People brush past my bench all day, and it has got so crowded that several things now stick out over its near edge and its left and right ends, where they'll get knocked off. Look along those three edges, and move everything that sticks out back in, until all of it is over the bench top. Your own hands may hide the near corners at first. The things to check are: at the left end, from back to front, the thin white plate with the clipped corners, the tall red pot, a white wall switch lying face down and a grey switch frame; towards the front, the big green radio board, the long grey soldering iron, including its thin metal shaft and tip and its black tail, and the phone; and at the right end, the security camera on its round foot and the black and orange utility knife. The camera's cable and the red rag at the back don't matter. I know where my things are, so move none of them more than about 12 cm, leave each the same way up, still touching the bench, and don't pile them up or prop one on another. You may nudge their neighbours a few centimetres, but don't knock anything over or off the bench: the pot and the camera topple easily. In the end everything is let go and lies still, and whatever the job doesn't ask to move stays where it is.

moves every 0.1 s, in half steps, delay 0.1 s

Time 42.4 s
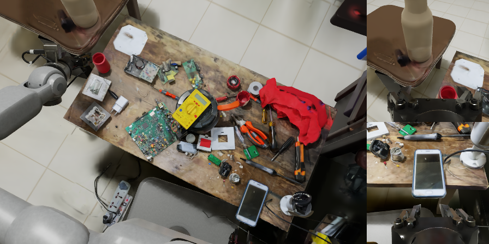C576 R554811230524582553592500460038e576700124 L408773382501574567600499499087e367668267

R511508528
R514500531
R515498533
R515498533
R512498532e491516504
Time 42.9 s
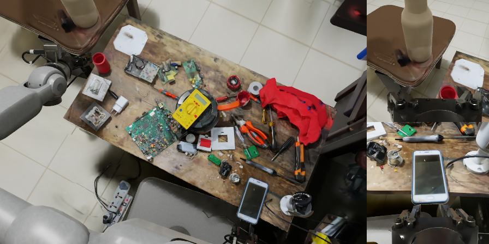C576 R557813236523582552592499460038e575706127 L408773382501574567600499499087e367668267

R510498522e490510503
R508498516
R508498516
R508498516
R508498514
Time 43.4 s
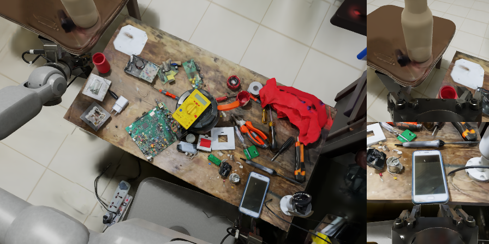C576 R559813241523582552592500460038e574709128 L408773382501574567600499499087e367668267

R506498509
R506500509
R505500511
R505498513
R504498507
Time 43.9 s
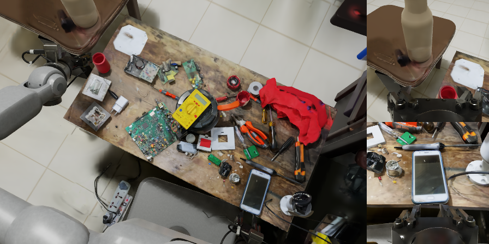C576 R560813243523582552592500460038e574711129 L408773382501574567600499499087e367668267

R505498503
hold
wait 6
R497500503500504500500
R495500505500508500500
R494500508501508502500
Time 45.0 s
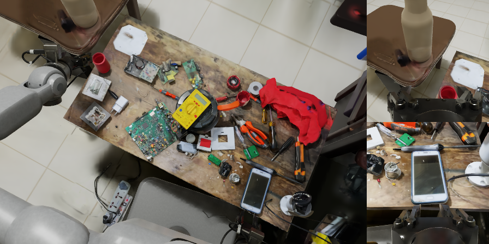C576 R560813244524582552591499458038e573711129 L408773382501574567600499499087e367668267

R496502507500506500500
R497502505
hold
hold
hold
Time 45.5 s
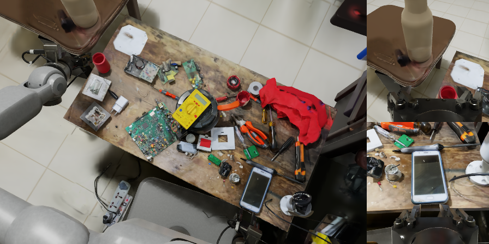C576 R559813245526582551589500455038e570713129 L408773382501574567600499499087e367668267

R497488495
R495476487
R496456476502498501500
R503442470
R526438458504488499500
R548442448508480498500
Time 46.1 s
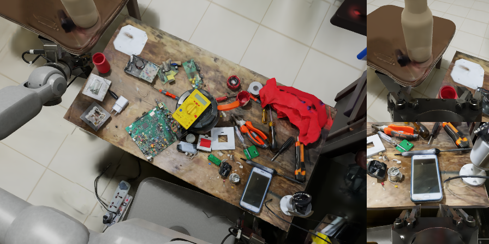C576 R560803240525581553590501457038e575702126 L408773382501574567600499499087e367668267

R563446440507476496517
R565448440508474498517e594332519
R571446457508472498527e577338536
R581446469507474496519
R584446497507474496527
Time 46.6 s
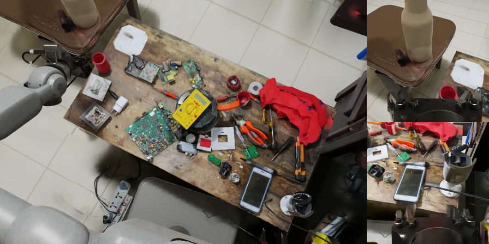C576 R577788229513575565598502478064e597665128 L408773382501574567600499499087e367668267

R586450513507474496519e464430480
R572460521507482496511e446472460
R559476512503492495500
R535480514503492497500
R527486509503494497500e462514473
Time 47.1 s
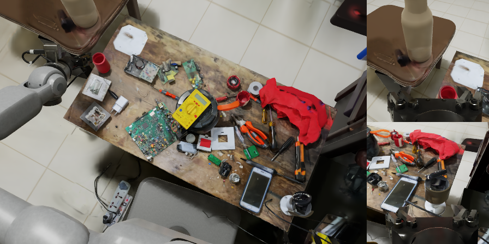C576 R593778232502571570600501496086e593651126 L408773382501574567600499499087e367668267

R522490507502496499500e451526463
R519490510
R517490508502496499500
R512492505e467524478
R513494503501498498500e458532472
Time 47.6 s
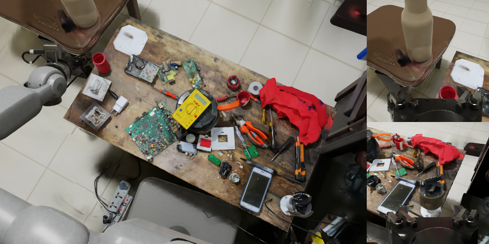C576 R597776234500570572600501500086e588653122 L408773382501574567600499499087e367668267

R514492507
R509496504502498499500
R509494504e480520489
R505496505e479520489
R505496503
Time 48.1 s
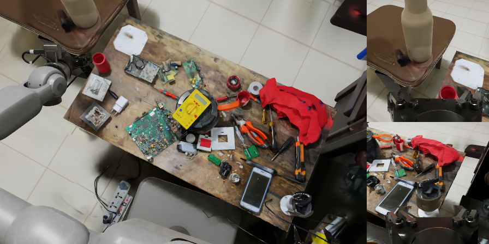C576 R599774235499569572600500501086e581659118 L408773382501574567600499499087e367668267

hold
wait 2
R499512511
R499524521
R496538534
R498548540
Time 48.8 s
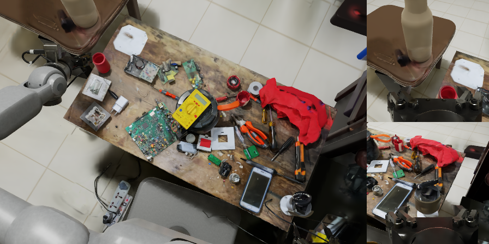C576 R599777238500569572600499501086e583663119 L408773382501574567600499499087e367668267

R496546540
R498540533e528548522
R498532525e519540516
R500526523
R499522519
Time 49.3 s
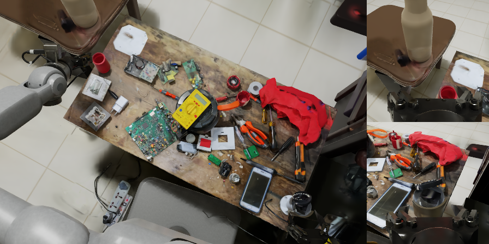C576 R599786246499569573600500501086e591674124 L408773382501574567600499499087e367668267

R500516515
R499514511
R500510508
R500508506
R500508506
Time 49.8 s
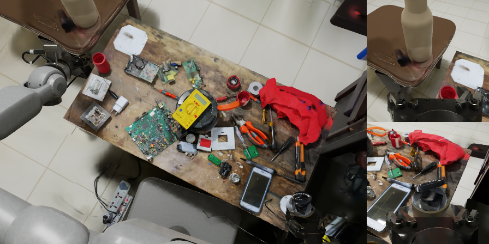C576 R599790250499569573600499501086e594679127 L408773382501574567600499499087e367668267

R500510508
R500510508
R500510506
R501506504498498501472
R501502502498498501472
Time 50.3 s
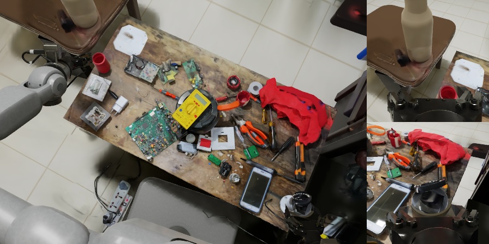C576 R599792252499569572600500502082e595681128 L408773382501574567600499499087e367668267

R501500502500500500481
R502500499500500500492
R502500499500500500492
R500500500500500500492
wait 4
R496494501
R493486504
R486488510
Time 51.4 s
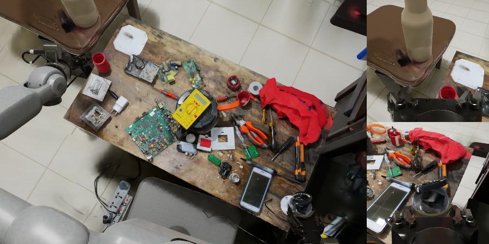C576 R598792251499570572600500502067e596680129 L408773382501574567600499499087e367668267

R483492513
R480496511
R485496512
R487496512
R492496508
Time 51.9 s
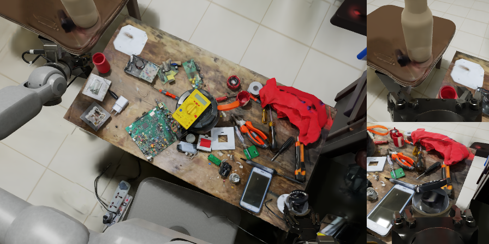C576 R595792253499570571600500502067e596681129 L408773382501574567600499499087e367668267

R493500506
R495504505
R497506505
R500500506
hold
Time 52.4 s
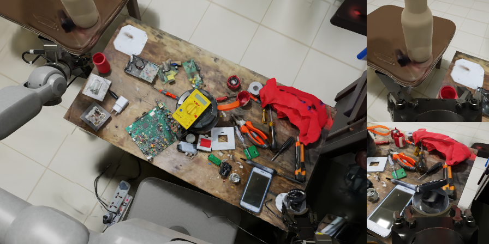C576 R594792254499569572600500502067e596682129 L408773382501574567600499499087e367668267

R500500500500500500521
R500500500500500500521
R500500500500500500516
hold
hold
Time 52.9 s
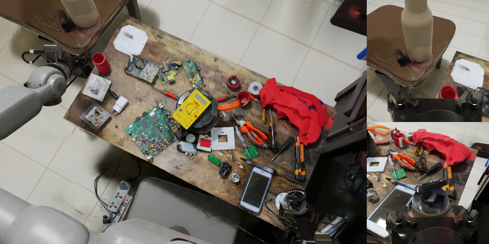C576 R594792254499569572600500502086e596682129 L408773382501574567600499499087e367668267

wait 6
R499488490
R500474477
R499458463
R499450455
R498446451
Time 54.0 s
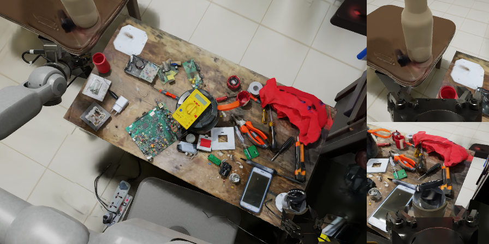C576 R594786248499569572600500502086e592675125 L408773382501574567600499499087e367668267

R498446453
R493454448
R487462443
R489480459e446476475
R493494481e461502483
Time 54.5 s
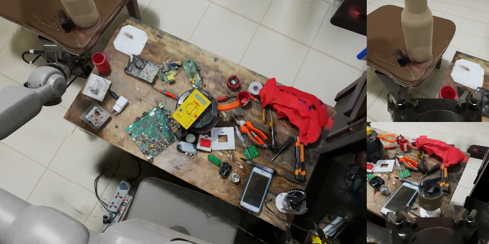C576 R593775235499569572600500502086e579661117 L408773382501574567600499499087e367668267

R496496493
R494498491
R491498490
R494500491e475508490
R495500497e479510491
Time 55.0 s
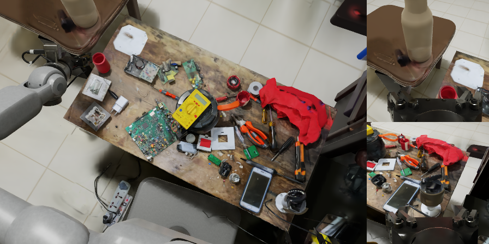C576 R592774232499569572600500502086e574660114 L408773382501574567600499499087e367668267

hold
hold
hold
hold
hold
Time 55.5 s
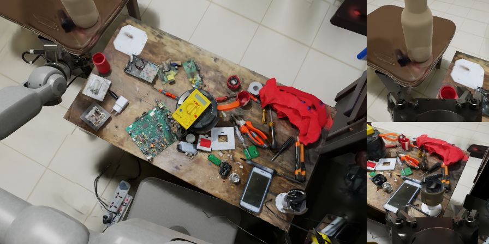C576 R592774232499569572600500502086e571662114 L408773382501574567600499499087e367668267

hold
hold
hold
hold
hold
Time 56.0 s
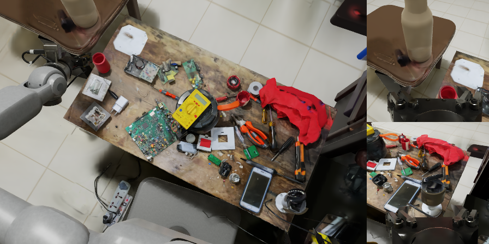C576 R592774232499569572600500502086e571662114 L408773382501574567600499499087e367668267

hold
hold
hold
hold
hold
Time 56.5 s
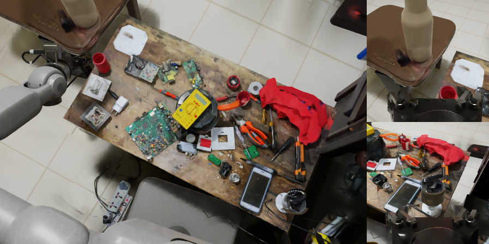C576 R592774232499569572600500502086e571662114 L408773382501574567600499499087e367668267

done
